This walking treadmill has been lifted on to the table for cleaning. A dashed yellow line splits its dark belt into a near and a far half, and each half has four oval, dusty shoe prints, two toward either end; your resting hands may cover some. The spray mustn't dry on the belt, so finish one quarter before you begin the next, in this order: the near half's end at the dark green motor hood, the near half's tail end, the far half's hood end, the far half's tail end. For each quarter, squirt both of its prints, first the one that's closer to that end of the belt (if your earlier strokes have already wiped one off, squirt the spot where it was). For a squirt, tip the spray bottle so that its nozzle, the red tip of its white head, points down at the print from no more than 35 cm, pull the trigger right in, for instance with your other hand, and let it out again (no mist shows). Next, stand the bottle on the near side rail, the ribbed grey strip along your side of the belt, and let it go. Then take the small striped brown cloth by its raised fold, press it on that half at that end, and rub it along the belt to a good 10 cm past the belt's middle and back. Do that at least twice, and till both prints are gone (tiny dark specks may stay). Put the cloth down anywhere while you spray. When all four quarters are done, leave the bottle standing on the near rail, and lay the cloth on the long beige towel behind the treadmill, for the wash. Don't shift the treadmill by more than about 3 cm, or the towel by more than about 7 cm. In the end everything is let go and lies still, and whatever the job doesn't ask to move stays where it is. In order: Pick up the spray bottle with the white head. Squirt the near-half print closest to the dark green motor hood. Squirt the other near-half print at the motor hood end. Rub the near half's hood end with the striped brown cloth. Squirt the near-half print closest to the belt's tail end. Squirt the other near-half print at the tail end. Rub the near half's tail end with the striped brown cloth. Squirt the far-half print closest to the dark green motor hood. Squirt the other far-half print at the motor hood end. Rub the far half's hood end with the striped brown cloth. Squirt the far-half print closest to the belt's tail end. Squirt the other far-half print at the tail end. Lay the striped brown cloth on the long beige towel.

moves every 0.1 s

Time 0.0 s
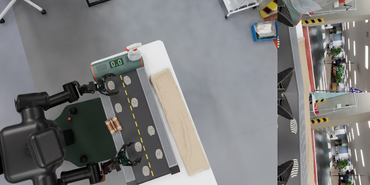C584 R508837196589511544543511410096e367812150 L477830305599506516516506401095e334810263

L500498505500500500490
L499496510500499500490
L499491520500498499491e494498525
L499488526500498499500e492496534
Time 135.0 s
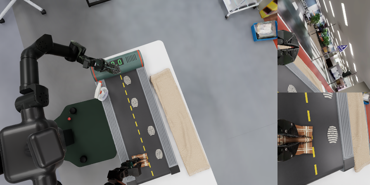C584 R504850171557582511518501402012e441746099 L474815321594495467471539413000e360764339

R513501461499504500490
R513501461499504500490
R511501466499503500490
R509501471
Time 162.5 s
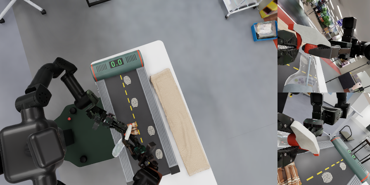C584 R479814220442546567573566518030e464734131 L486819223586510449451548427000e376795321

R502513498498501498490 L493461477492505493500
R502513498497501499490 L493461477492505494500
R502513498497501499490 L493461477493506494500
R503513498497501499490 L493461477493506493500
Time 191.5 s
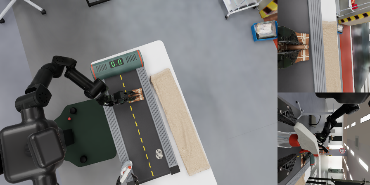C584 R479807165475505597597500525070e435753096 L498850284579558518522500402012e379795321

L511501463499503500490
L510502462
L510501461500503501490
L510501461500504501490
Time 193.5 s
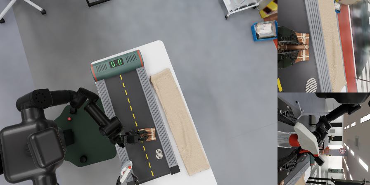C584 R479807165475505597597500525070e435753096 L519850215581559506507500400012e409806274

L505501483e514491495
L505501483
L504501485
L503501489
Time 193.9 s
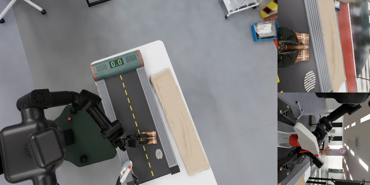C584 R479807165475505597597500525070e435753096 L520850210581558505506500400012e413804271

L502501491
L502501492500502500490e509493500
L502501491e510492501
L502501493
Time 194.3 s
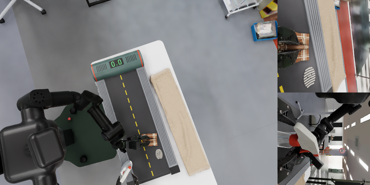C584 R479807165475505597597500525070e435753096 L522850206581558504505500400012e416801270

L501501493
L500501495
L500501497
hold
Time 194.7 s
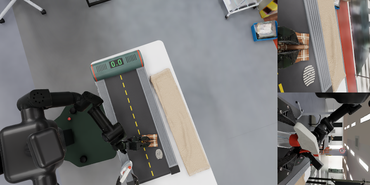C584 R479807165475505597597500525070e435753096 L522850205581558504505500400012e416801269

hold
hold
L495501514
L490501528500499500490
L488503538501497500490
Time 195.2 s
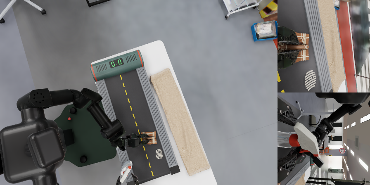C584 R479807165475505597597500525070e435753096 L520850211581558504505499400012e414802275

L488502537501497501490
L489502538501497501490
L489502539501497500490
L488502539500497500490
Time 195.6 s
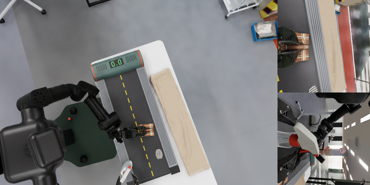C584 R479807165475505597597500525070e435753096 L515850225581558506508500400012e409803287

L488502539500497501490
L489502538501497501490
L489502538
L488502538501497500490
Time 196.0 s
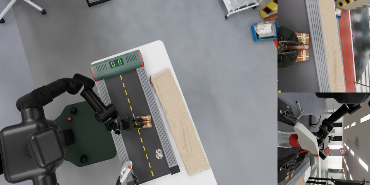C584 R479807165475505597597500525070e435753096 L512850238581558508511500401012e403803296

L488502539500497500490
L488502538500497500490
L488502539501497500490
L488502537501497501490
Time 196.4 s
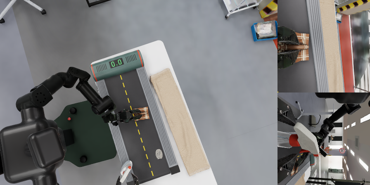C584 R479807165475505597597500525070e435753096 L507850254581558511514499401012e395800308

L488502538501497501490
L488502538
L488502538500497500490
L488502538500497500490e478493516
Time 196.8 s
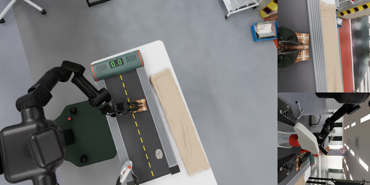C584 R479807165475505597597500525070e435753096 L503850269580558514517499402012e388796316

L488502537501497501490
L487502539501497501490
L487502538501497501490
L487502538501497501490
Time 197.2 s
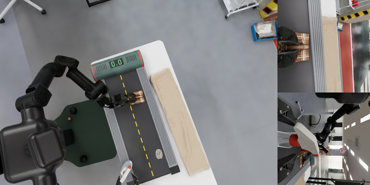C584 R479807165475505597597500525070e435753096 L499850283580558516521499402012e380792323

L488502536
L488502538501497500490
L487502538501497500490e481488511
L487502536500498501490
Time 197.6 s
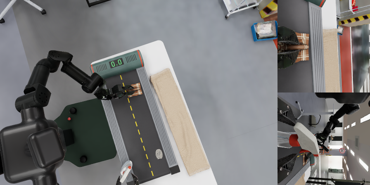C584 R479807165475505597597500525070e435753096 L495850295580558518523499403012e374787328

L487502538501497501490
L487502538501497501490
L488502537501497501490
L490502532
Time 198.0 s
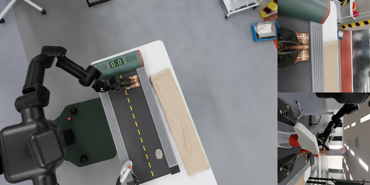C584 R479807165475505597597500525070e435753096 L490850311579558521526499403012e368779333

L492502523
L495496513
L497489506
L502484491
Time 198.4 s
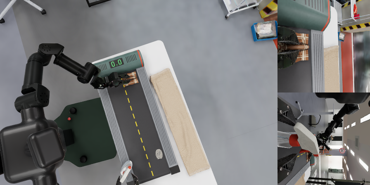C584 R479807165475505597597500525070e435753096 L488849316577559522527500404012e366775335

L509479481
L515481469
L517487465e512525486
L515493465e512526485
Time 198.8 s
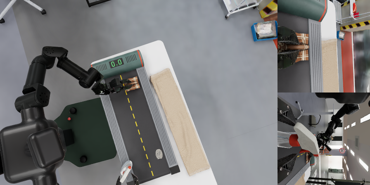C584 R479807165475505597597500525070e435753096 L491846304577560522527501404012e370782332

L514493467
L515493467
L515493466
L515494467
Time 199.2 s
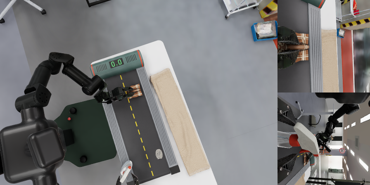C584 R479807165475505597597500525070e435753096 L495846291577560522527501404012e376790325

L515494466
L515494466
L515494467
L515494466
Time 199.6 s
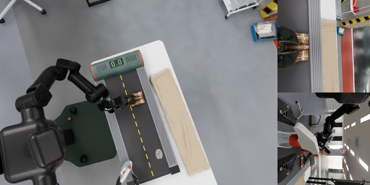C584 R479807165475505597597500525070e435753096 L499846277577560522527501404012e384797317

L514494467e516517475
L514494467e515516474
L514495468
L514495468
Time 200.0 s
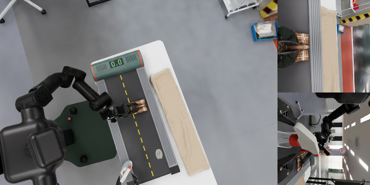C584 R479807165475505597597500525070e435753096 L503846263577560522527501404012e390803306

L514494468
L513494470
L512494474
L510495481
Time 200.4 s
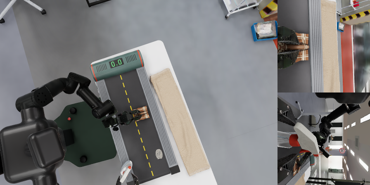C584 R479807165475505597597500525070e435753096 L507846252577560522527500404012e396806297

L508497486e503506484
L507499489e501506486
L506501491499500499490
L506499494
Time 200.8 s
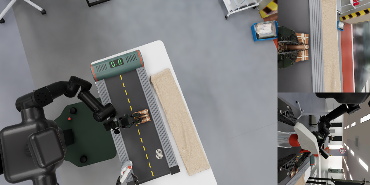C584 R479807165475505597597500525070e435753096 L508848247577560521526501403012e397808293

L505498494
L505496494
L504498497
L504500500
